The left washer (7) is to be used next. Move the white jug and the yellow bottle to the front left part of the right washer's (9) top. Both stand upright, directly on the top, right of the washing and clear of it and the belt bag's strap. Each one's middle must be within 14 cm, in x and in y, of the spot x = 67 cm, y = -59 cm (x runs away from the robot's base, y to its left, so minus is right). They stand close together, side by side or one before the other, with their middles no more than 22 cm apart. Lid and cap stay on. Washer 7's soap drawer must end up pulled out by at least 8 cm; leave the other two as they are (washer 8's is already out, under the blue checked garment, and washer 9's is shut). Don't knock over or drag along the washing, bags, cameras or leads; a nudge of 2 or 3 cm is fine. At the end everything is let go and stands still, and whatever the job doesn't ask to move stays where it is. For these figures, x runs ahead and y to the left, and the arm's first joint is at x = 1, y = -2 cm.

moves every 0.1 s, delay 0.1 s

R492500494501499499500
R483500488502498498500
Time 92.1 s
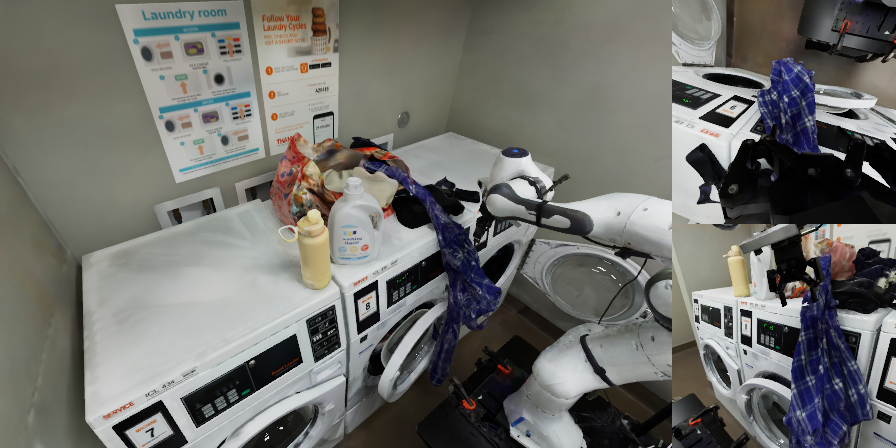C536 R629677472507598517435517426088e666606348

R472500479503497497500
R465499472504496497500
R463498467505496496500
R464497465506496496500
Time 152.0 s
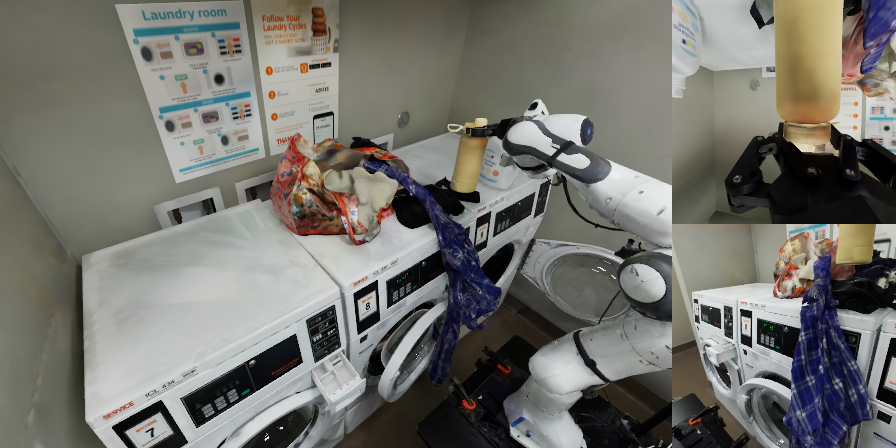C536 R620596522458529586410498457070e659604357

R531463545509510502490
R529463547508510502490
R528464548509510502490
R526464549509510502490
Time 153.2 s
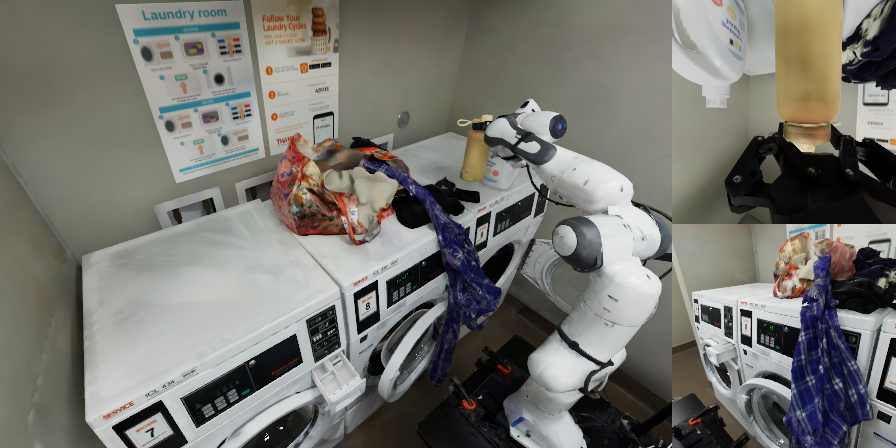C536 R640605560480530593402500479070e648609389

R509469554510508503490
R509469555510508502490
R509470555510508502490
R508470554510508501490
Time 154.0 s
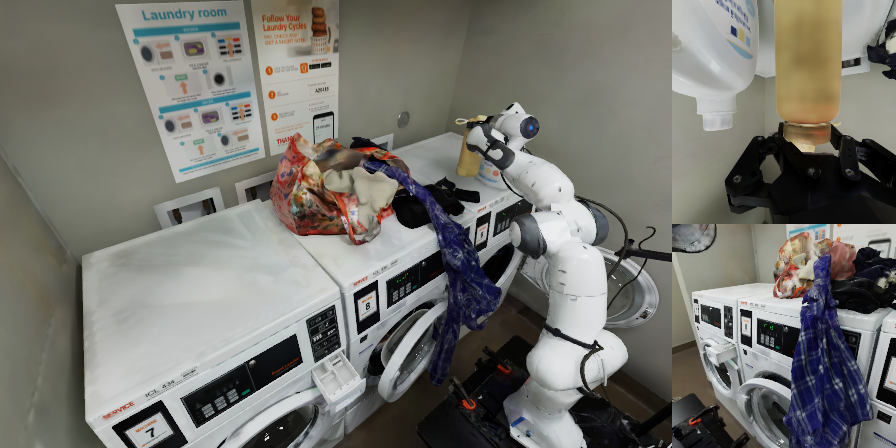C536 R648615588494530595400499494070e642626416

R494496529510501500490
R492501521509500500490
R492499513510500501490
R492493507510499502490
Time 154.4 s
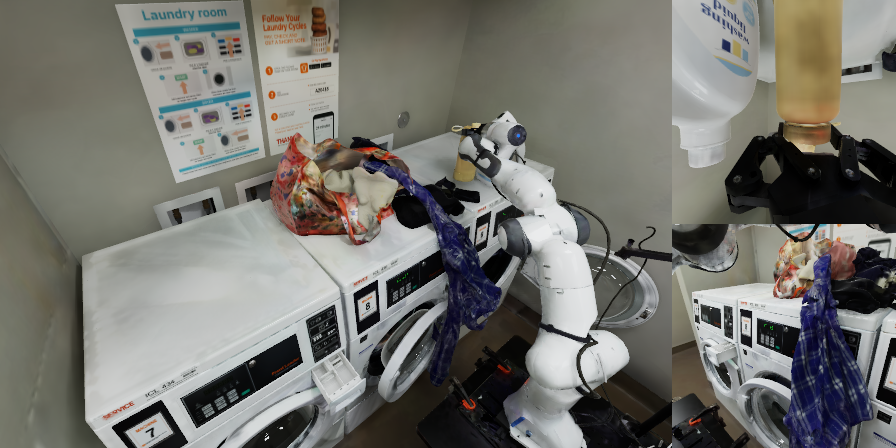C536 R648628595496530595400500496070e642634424

R493488503510499501490
R495484499510499501490
R495487498508499501490
R495490497507499501490
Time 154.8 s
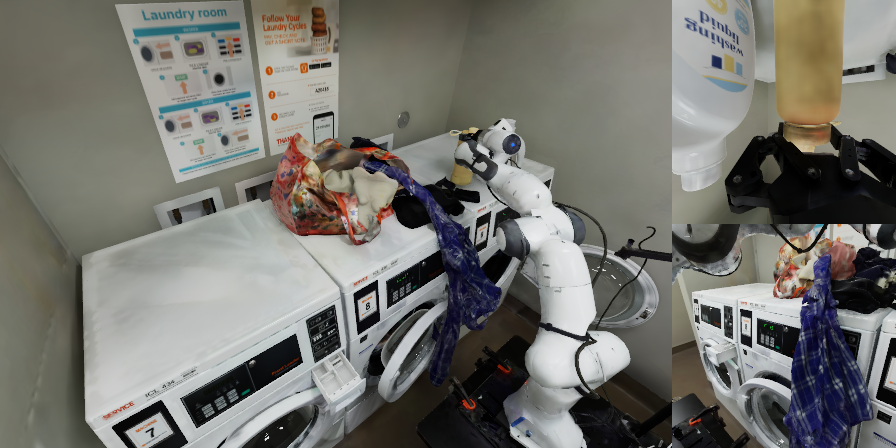C536 R647631597496526596400499496070e642636426

R495494497505499501490
R495497497504499500490
R495500497503499500490
R495500497503499501490
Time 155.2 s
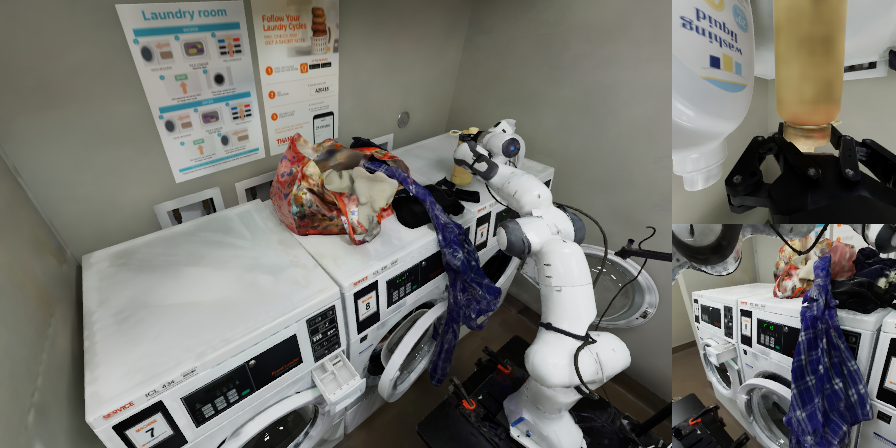C536 R647630597496523597400499496070e642637426

R495503497
R495506497
R495506497
R495506497
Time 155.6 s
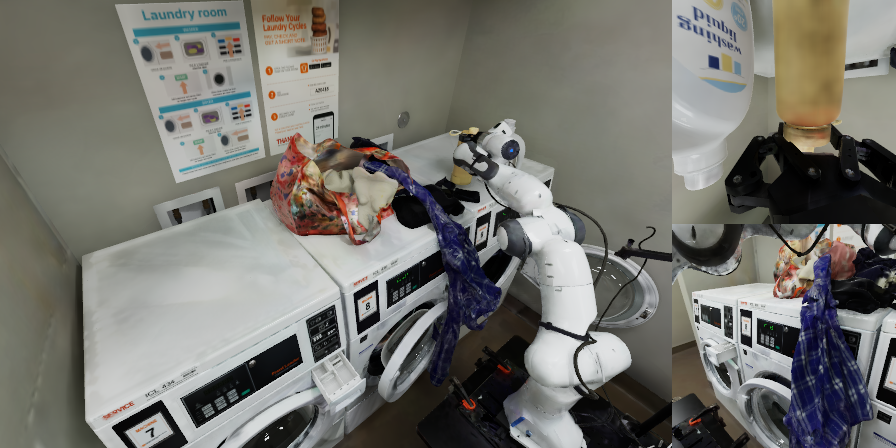C536 R647630597496521598400499497070e643637426

R495506497
R495506497
R495506497
R495506497
R495506497
R495506497
R495505497499499501514
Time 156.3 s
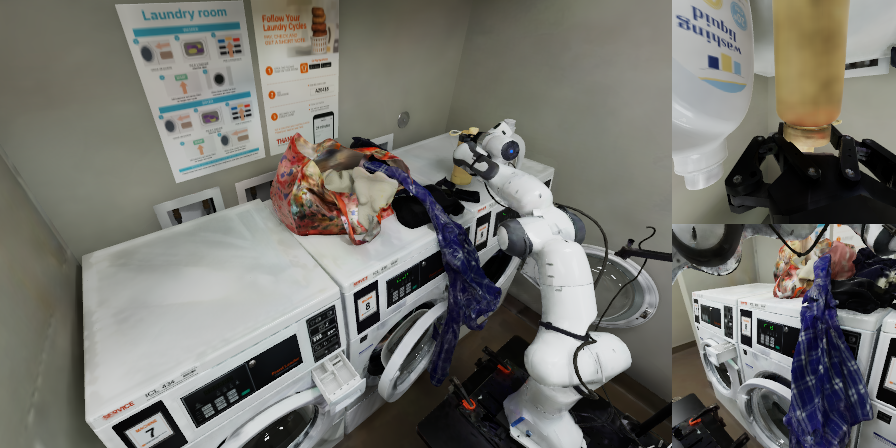C536 R647630597496521598400499496070e643637426

R495503497499499501511
R495503497499499501518
R495498497501499500511
R494491496502499501507
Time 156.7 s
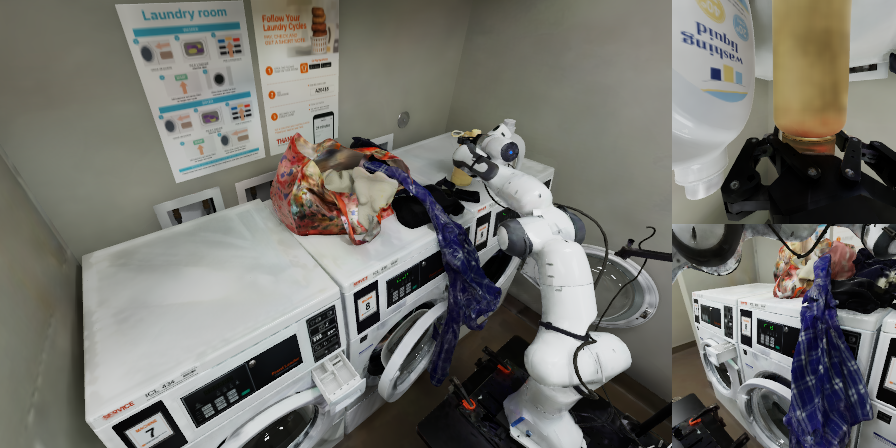C536 R648635597497524597400499497088e643637426

R493487496
R494486496
R496487497
R498490498
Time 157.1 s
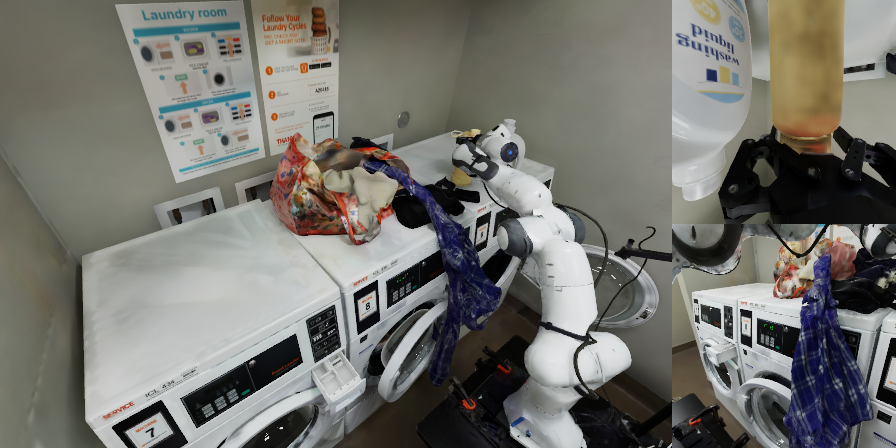C536 R646632596495522597400498495088e642636426

R501495499
hold
R501502501
R501497493
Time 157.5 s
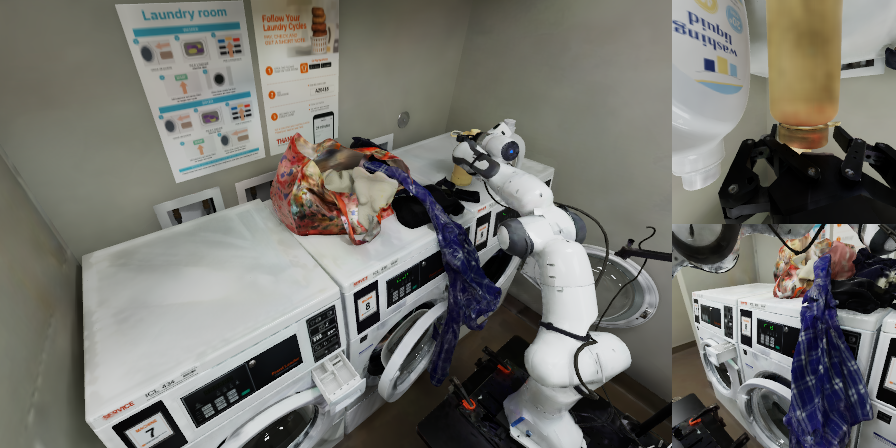C536 R646631596495521598400498495088e642635425

R502492486
R502478466
R502466449
R501462441
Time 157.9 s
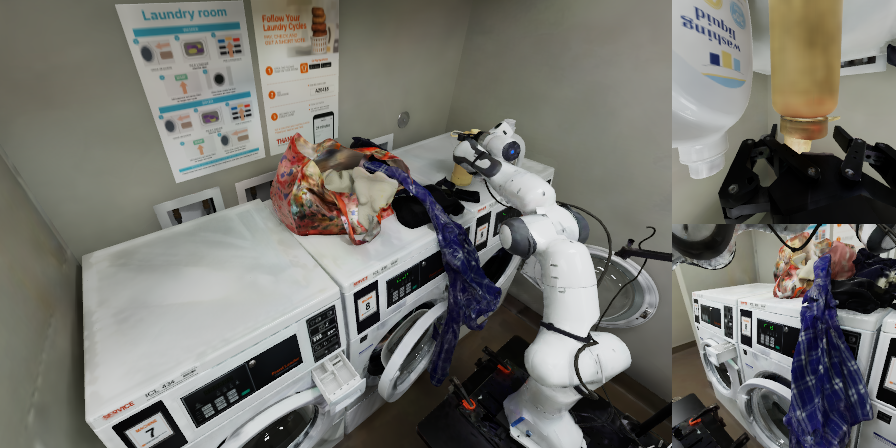C536 R647625592496519598400499497088e643630420

R500465438497498500500
R501475444496499500500
R503485451496500500500
R503497466496500500500
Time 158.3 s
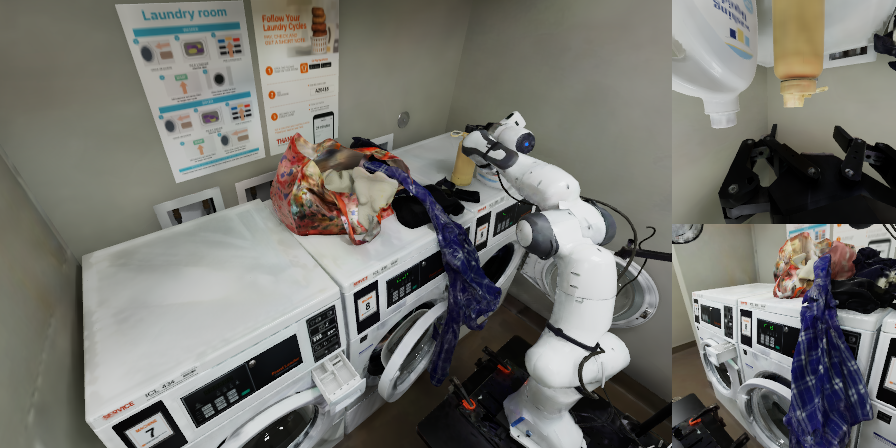C536 R646612577495518598400499495088e644619408

R503505479496500500500
R503508489497500500500
R504508495
R503505498
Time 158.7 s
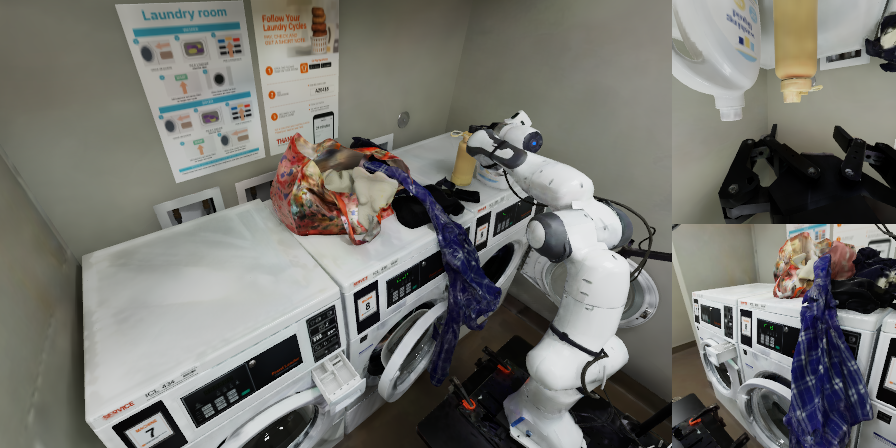C536 R647613572495520598400498495088e645615402

R502502498
R502500498
R502499499
R502499499
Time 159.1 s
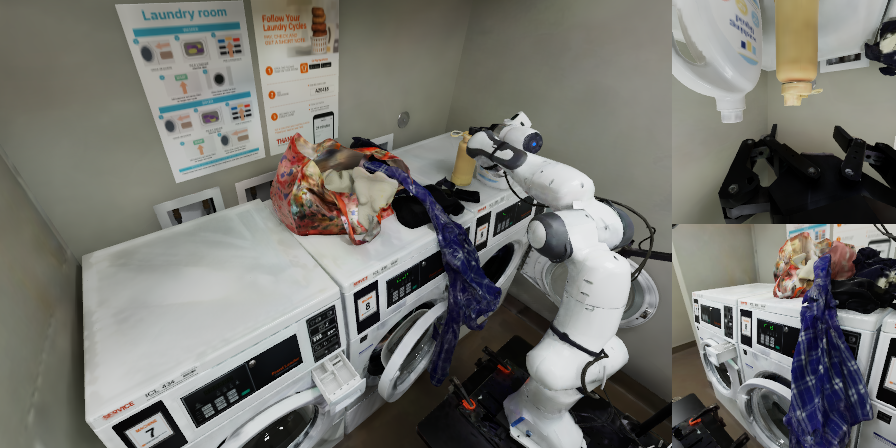C536 R647613572495521598400500495088e645615401

hold
hold
hold
hold
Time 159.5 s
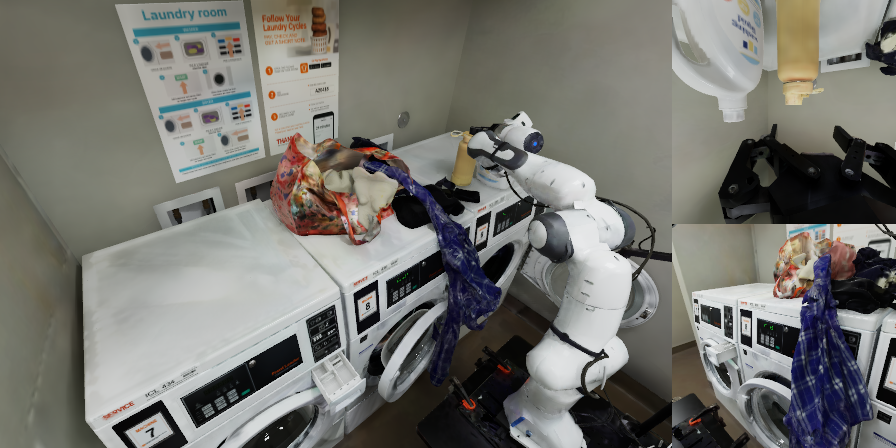C536 R647613571495521598400499495088e645614401

hold
hold
hold
hold
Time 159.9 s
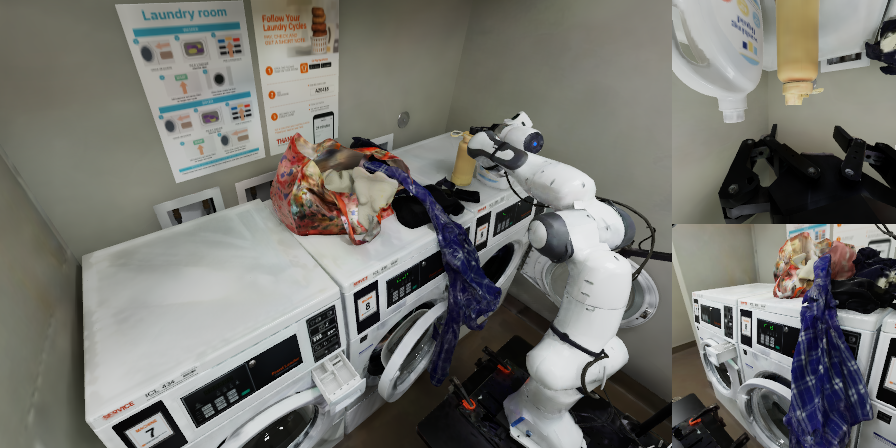C536 R647613571495521598400499495088e645614401

hold
hold
hold
hold
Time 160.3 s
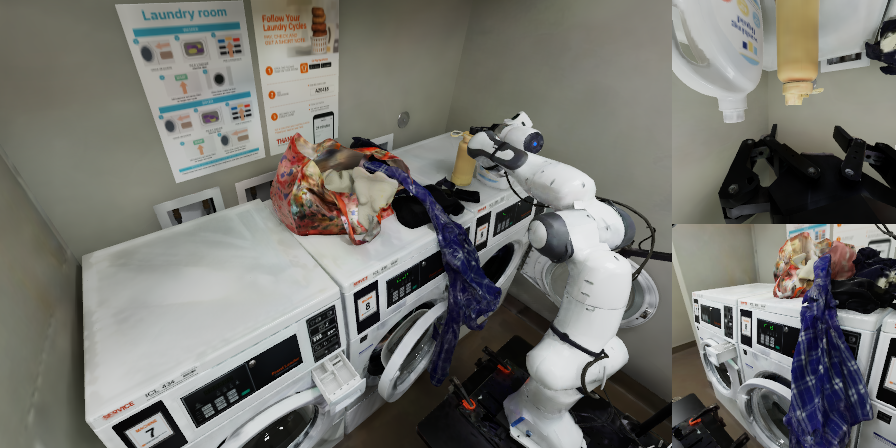C536 R647613571495521598400499495088e645614401

hold
hold
hold
hold
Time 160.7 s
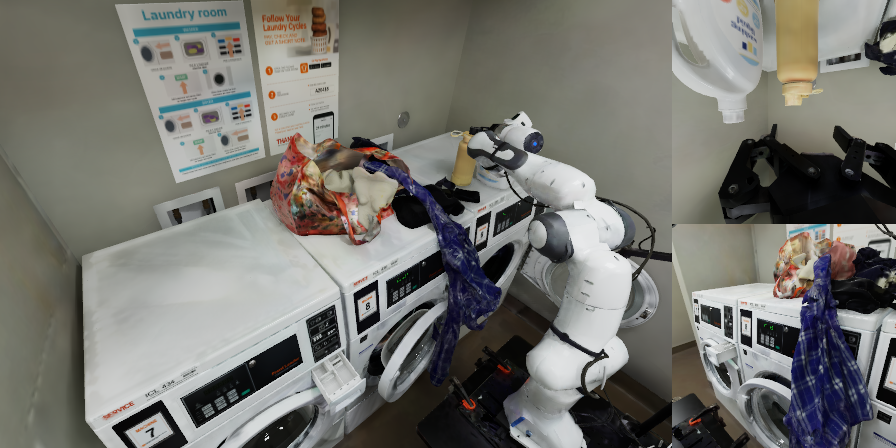C536 R647613571495521598400499495088e645614401

done
